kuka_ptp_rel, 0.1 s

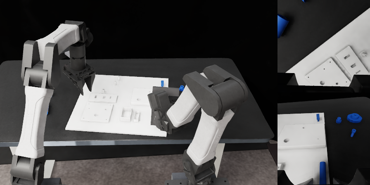R joints 28 80 16 32 33 20, 304 -180 20, 88 -15 -46, -17 -98 -1, 41. L joints -16 129 122 -82 -5 -57, 397 117 103, 5 8 -100, 66 -75 -2, 35. Camera -542 -43 776, 81 -4 -59, -5 -100 0

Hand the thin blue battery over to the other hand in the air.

R: PTP_REL {A1 -0.01, A2 0.15, A3 0.04, A4 0.10, A5 -0.02, A6 -0.02}
R: GRIP(40.0)
L: PTP_REL {A1 -0.01, A2 0.00, A3 0.06, A4 -0.05, A5 -0.07, A6 0.02}
L: GRIP(34.3)
